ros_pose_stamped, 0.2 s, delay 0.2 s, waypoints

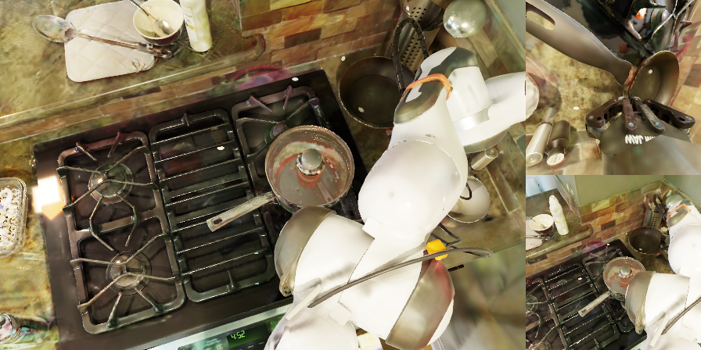R 539 -493 109, 42 21 -88, 79 40 47, 4. Camera 145 -30 1041, 35 -10 -93, -27 -96 0
pose: {position: {x: 0.5387, y: -0.4935, z: 0.1087}, orientation: {x: 0.509, y: 0.827, z: 0.204, w: 0.128}}
gripper: {position: 0.0044}

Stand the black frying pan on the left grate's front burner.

pose: {position: {x: 0.5374, y: -0.4918, z: 0.1108}, orientation: {x: 0.511, y: 0.825, z: 0.205, w: 0.125}}
gripper: {position: 0.0003}
